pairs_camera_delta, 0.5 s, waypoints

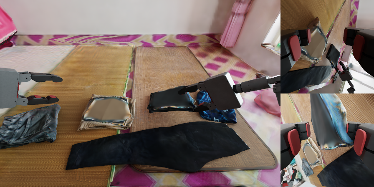R 295 43 858, -50 22 83, 49 87 7, 106. L -480 -24 766, 58 -1 81, 34 -90 -26, 106. Base. Head 0 39. Camera 706, 0 -78 -63

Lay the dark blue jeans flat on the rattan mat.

R: position x=+5 y=-16 z=-16 rotation rx=+0.1 ry=+0.0 rz=-0.2 grip=-1 | L: position x=+0 y=+0 z=+0
